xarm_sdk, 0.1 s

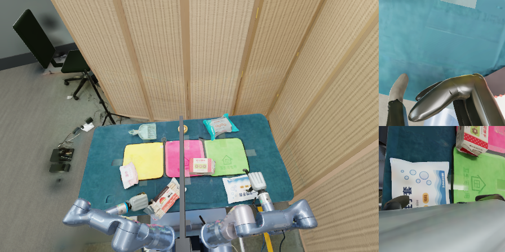R 284 -367 127, 32 46 -83, 93 2 37, 104, tips -13 66 140, -17 158 142, -28 81 97, -43 83 85, -57 80 72. L 235 281 21, 13 7 -99, 23 -97 -4, 103, tips 14 63 142, 19 156 142, 37 80 103, 46 81 82, 59 86 68. Camera -122 -18 1328, 57 -2 -82, -7 -100 -2
right.set_servo_cartesian([284.3, -366.9, 126.9, 156.2, -24.7, 101.9])
right.set_gripper_position(850)
right.move_thumb(-13.1, 66.2, 140.2)
right.move_index(-16.6, 157.7, 141.7)
right.move_middle(-28.0, 81.2, 96.7)
right.move_ring(-43.4, 82.9, 85.2)
right.move_little(-57.4, 80.2, 72.2)
left.set_servo_cartesian([234.7, 281.1, 21.3, -177.8, -8.4, 13.0])
left.set_gripper_position(850)
left.move_thumb(14.2, 63.4, 142.2)
left.move_index(18.5, 155.9, 142.2)
left.move_middle(37.4, 80.2, 103.0)
left.move_ring(45.7, 81.2, 82.0)
left.move_little(58.9, 85.8, 67.7)

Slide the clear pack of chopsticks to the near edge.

left.set_servo_cartesian([207.4, 270.9, 19.2, -177.3, -7.8, 13.0])
